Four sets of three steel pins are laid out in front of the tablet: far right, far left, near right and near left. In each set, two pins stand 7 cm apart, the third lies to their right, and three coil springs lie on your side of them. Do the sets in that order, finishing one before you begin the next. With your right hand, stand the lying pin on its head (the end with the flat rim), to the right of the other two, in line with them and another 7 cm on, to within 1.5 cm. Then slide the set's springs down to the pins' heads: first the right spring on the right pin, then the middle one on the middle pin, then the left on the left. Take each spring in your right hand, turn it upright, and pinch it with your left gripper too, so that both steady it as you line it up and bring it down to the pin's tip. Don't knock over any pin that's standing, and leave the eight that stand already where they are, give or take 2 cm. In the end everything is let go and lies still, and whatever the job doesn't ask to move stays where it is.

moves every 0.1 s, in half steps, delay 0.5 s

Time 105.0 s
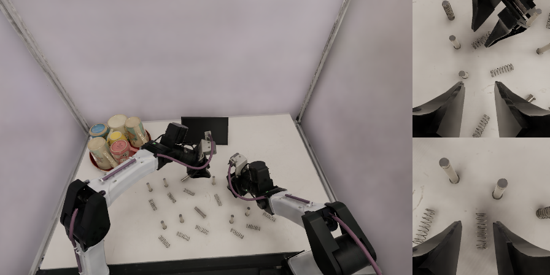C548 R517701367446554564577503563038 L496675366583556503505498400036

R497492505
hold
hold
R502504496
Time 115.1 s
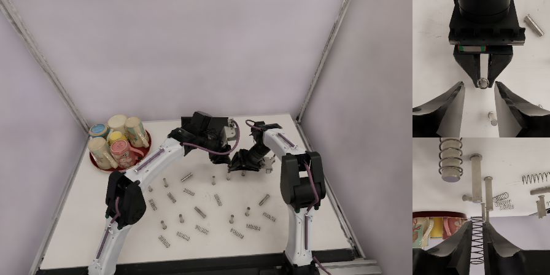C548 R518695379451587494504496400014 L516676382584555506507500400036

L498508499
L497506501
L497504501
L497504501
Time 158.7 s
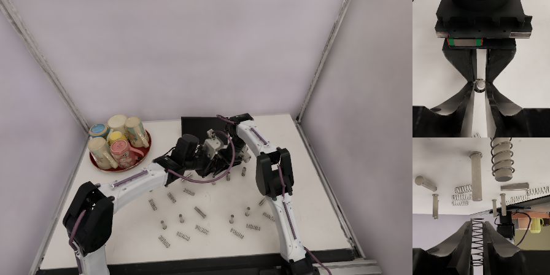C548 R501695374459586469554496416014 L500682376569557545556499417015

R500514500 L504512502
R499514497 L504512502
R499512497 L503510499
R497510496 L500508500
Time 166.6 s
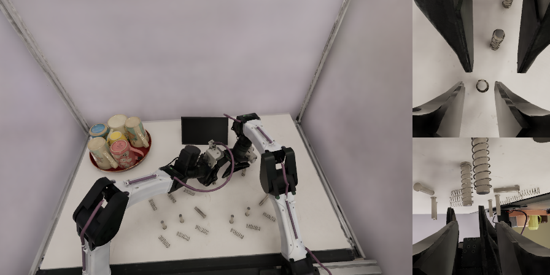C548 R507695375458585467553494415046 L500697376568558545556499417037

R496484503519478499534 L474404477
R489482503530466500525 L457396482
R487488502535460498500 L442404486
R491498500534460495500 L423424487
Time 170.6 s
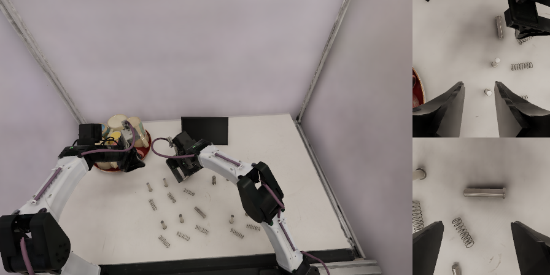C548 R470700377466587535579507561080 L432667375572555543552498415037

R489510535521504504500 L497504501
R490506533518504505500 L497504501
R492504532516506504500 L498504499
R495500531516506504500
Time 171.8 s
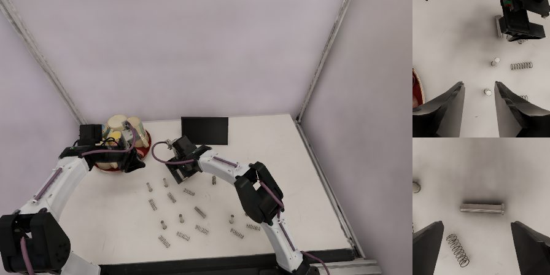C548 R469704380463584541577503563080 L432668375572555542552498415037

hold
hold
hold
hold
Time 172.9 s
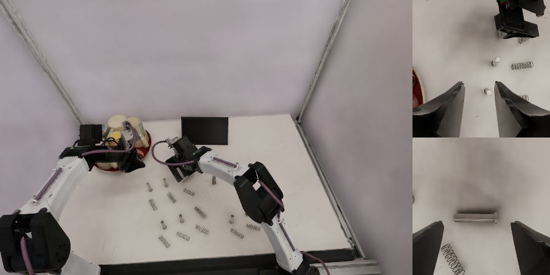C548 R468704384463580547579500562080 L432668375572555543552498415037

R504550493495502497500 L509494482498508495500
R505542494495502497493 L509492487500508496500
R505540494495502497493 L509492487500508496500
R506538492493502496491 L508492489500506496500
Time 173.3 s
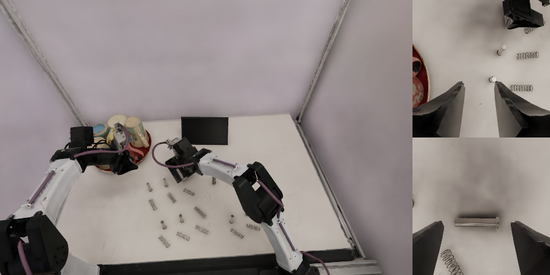C548 R467706384462579548579500562080 L425668373569556545555499417037

R507538490493502496500 L505492491
R508538489493502496494 L502492496
R508538489493502496500 L500494500
R507534490493502496493 L497496501
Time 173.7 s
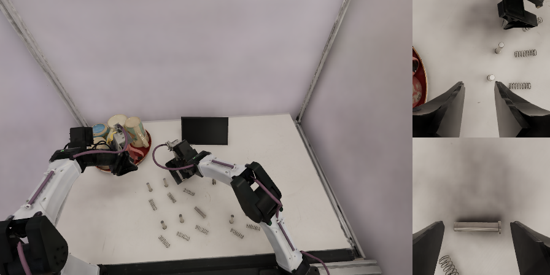C548 R467708384462579549579500562076 L425668372570557544554499416037

R505524494495502497495 L498498504
R502508496498502499486 L498498504
R502504496498502499489 L498498504
R501504498498502499492 L498498504
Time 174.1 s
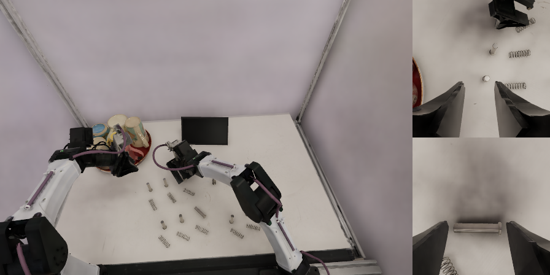C548 R467710384462579549579500562068 L426668370572555542552497414037

R502504496498500499495
R502504496498500499495
R502504496498500499495
R511478492498504499505
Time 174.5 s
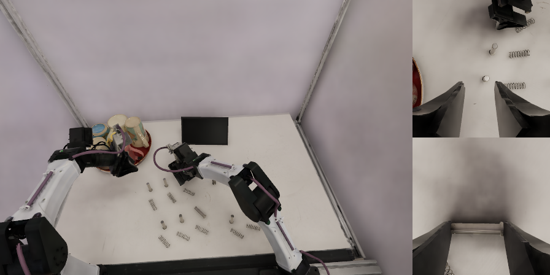C548 R468713383463580547579500562059 L426668370572555542552497414037

R519452485498508499500
R535430476498516499500
R552408464498522499500
R555396463500524500500
R556382466507528504500
R555378468509530505500
R561390464509532505500
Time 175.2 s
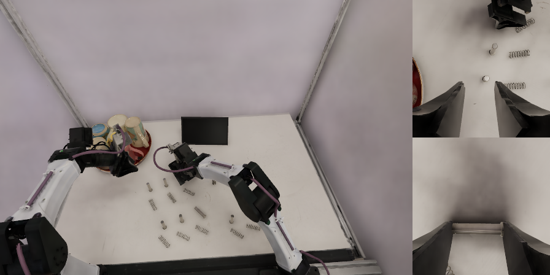C548 R468713383464580548580500560058 L426668370572555542552497414037

R570404460507536504500
R578418455507538504500
R574432457505536503500
R570460460507536504500
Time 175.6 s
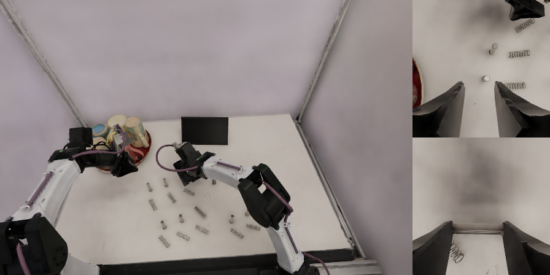C548 R475707378471583548585500552058 L426668370572555542552497414037

R568486465508536502500
R561502469508532502500
R541516485511526506500
R521522502515520510500
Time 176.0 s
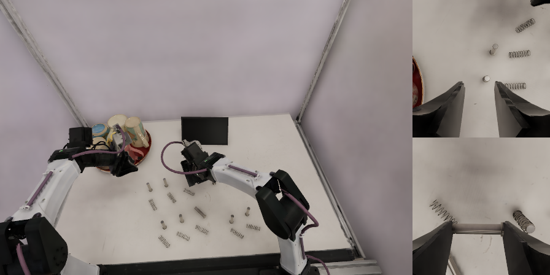C548 R485697370480582553593499537058 L426667370572555542552498414037

R508520511517514511500
R499522515519510512500
R491526522519508512500
R488518523518506509500
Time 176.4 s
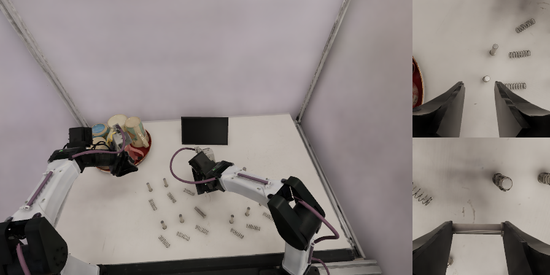C548 R496701362491585552597496523058 L426667370572555542552498414037

R487510525514504507500
R491498522512502504500
R497498514508502502500
R503500508
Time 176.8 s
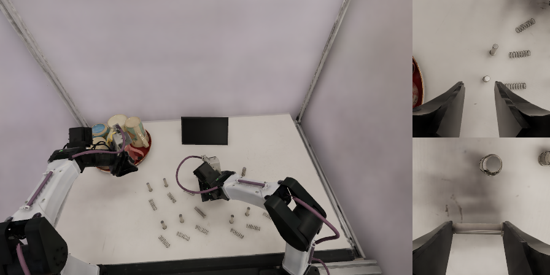C548 R500710359494584553599496517058 L426667370572555542552498414037

R503500506
R504500505503500499514
R504498502
R504498502
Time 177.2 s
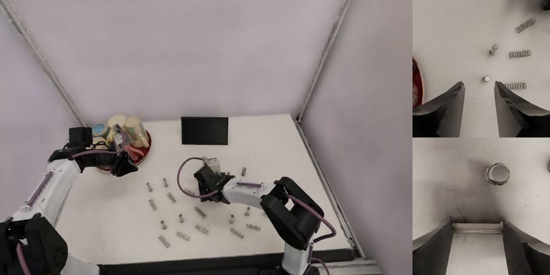C548 R498713362491581558599500515058 L426667370572555542552498414037

R504496500499500497493
R504494500499500497509
R504490500499500497511
R503474499499500497512
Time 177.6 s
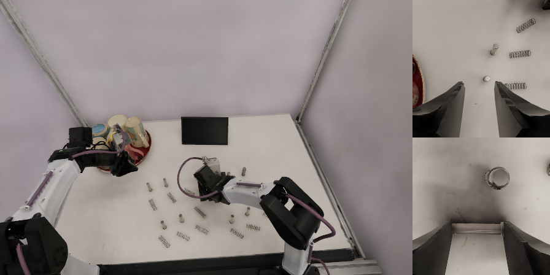C548 R498713362491580559599500515064 L426667370572555542552498414037

R503456499
R503434499
R502412501
R495402504501488498500
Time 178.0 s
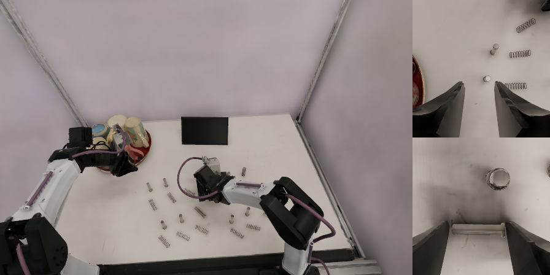C548 R498713362491580560599500515067 L426667370572555542552498414037

R490398506498476495500
R489412503494462490500
R490432497489452486500
R495450493485446481500
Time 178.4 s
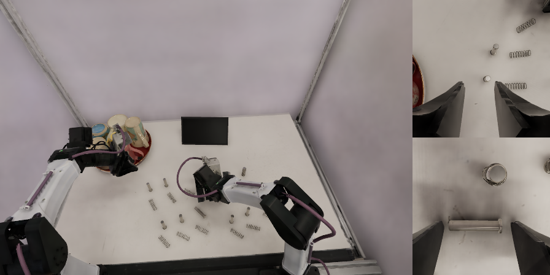C548 R499712361493582557599498514080 L426667370572555542552498414037

R496462491483444480500
R493468492482444479460
R493478492480442478460
R495486488480442478469
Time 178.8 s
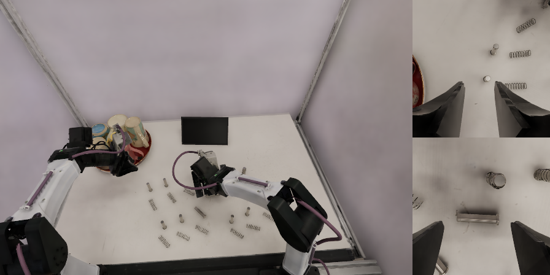C548 R497702363492583556597494523080 L426667370572555542552498414037

R495486488479442480500
R495484488479442480500
R494482490479442480500
R494482490481444481500
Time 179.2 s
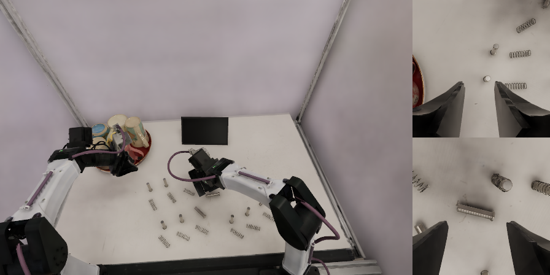C548 R496698362488586550590489542070 L426667370572555542552498414037

R498486487479444480500
R498486487479444480500
R496488487478442482500
R495488484478442482500
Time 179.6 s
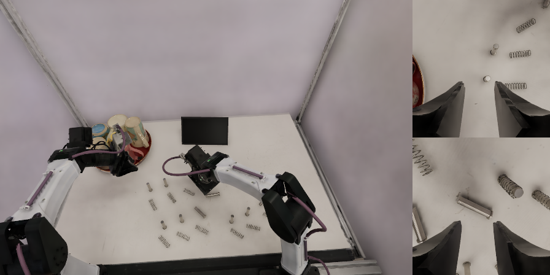C548 R495698362488591538576484563039 L426667370572555542552498414037

R494490481476442481500
R494490481476442481500
R494492481476442481500
R494496477476442481500
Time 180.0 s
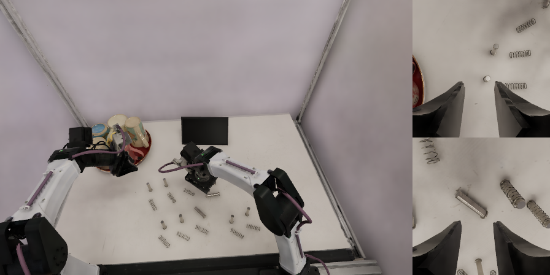C548 R494699362491596528555482582039 L426667370572555542552498414037

R495496475474442480500
R494500477476442481500
R496502478475446483500
R500498478480458487500
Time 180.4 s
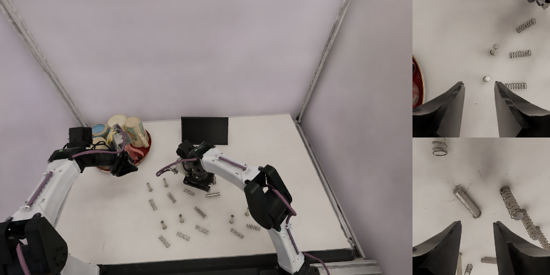C548 R494700363496598518532484593039 L426667370572555542552498414037

R501494480484468492500
R502494483487476495500
R498494486488480498500
R498500487488482496500
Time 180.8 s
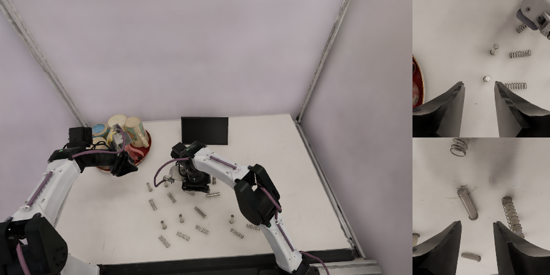C548 R492703362503599510507490599039 L426667370572555542552498415037

R496500487489484499500
R495492488491488500500
R495484488493490501500
R497484489493494501500
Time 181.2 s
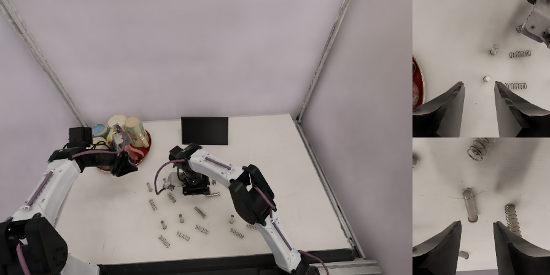C548 R493705361508600505493495600039 L426667370572555542552498415037

R497484489492494503500
R497484489492494503500
R497484489495496502500
R498488490495498502500
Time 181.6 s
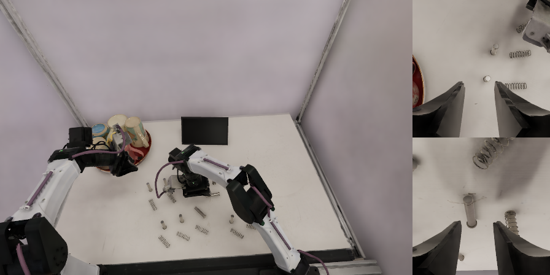C548 R493707361509599504488498599039 L426667370572555542552498415037

R500494491
R498496495
hold
hold
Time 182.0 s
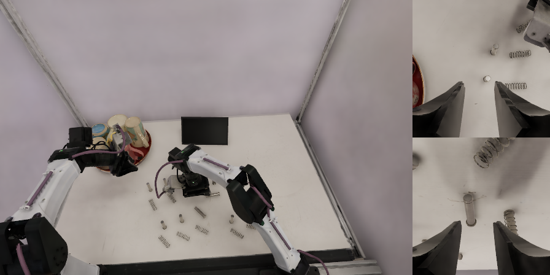C548 R492706361509600503487498599039 L426667370572555542552498415037

hold
hold
hold
hold
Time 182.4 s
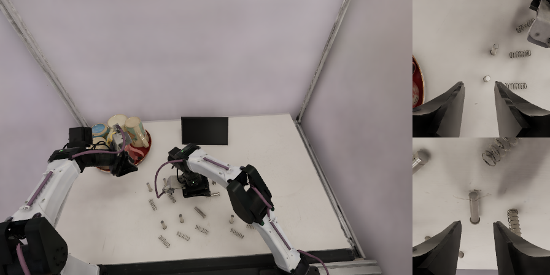C548 R492705359509600500486501599039 L426667370572555542552498415037

hold
R495522497
R493548492
R494560490
R497564489
R496546498
R497536501
R500528500500502500493
R504526497498502499493
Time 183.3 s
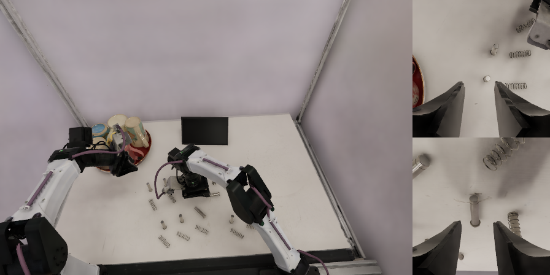C548 R492706359509600501485501599039 L426667370572555542552498415037

R506526497497502496494
R507524495
R507522495
R505516496
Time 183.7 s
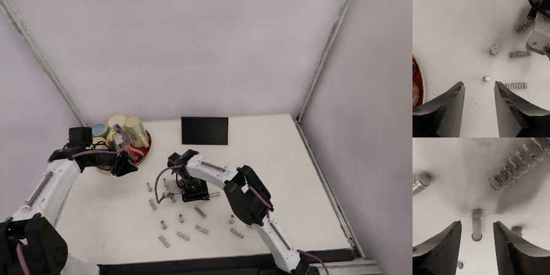C548 R491711358508600501484500599038 L426667370572555542552498415037

R503506499
hold
R500498500502502501493
R500498500502502501493
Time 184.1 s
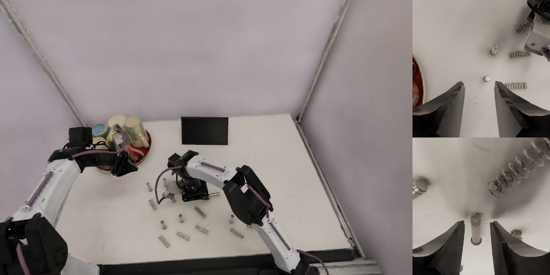C548 R491713358508600501484500599032 L426667370572555542552498415037

R500498500500502500490
R502498496498500499495
R502496496497500501476
R502498496497500501479
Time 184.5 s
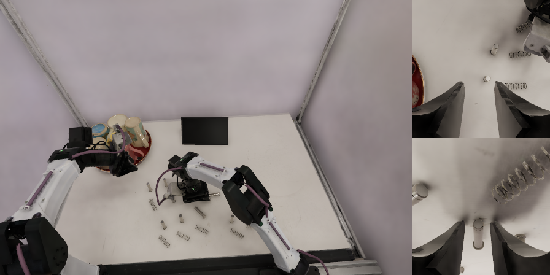C548 R491714358509600500484501599032 L426667370572555542552498415037

R502498496497500501487
R500498496498500499491
R500498496498500499491
R500498496498500499491
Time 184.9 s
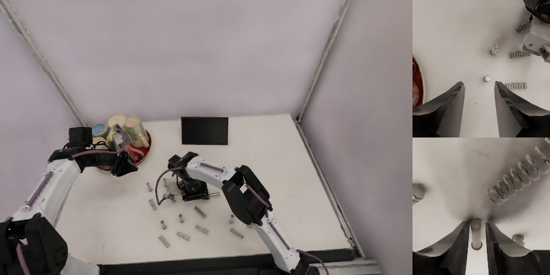C548 R491715358509600501485500599017 L426667370572555542552498415037

R501476498
R501456498
R489448508508506511491
R476440524521512520491
R466446534532520530491
R455442542541524537491
R448442552545526544491
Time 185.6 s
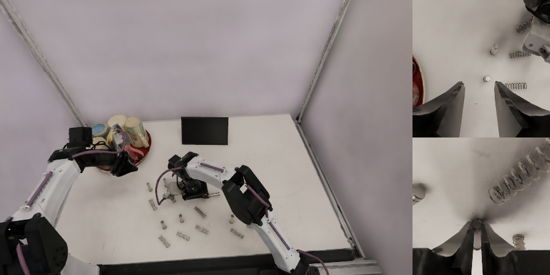C548 R491714358509600500485501599010 L426667370572555542552498415037

R441444557548528547491
R439446561548530550491
R439446561547530552491
R437438564549530553491
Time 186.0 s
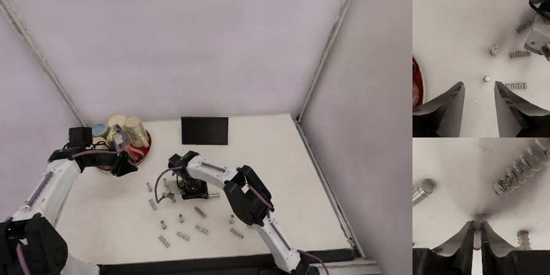C548 R491712357505600501490499600010 L426667370572555542552498415037

R435430565550530555491
R435424565551532558491
R436422566550532560491
R439418565550532560491
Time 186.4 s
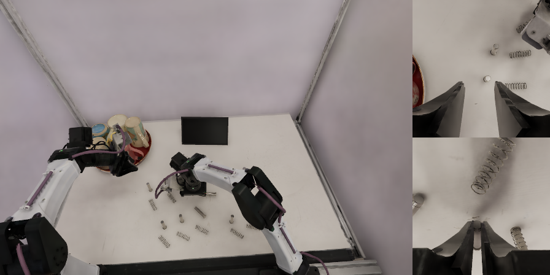C548 R487711360491598515504485599010 L426667370572555542552498415037

R439414565547532561491
R441410562546532562491
R443408558545532564491
R446402556545532564491
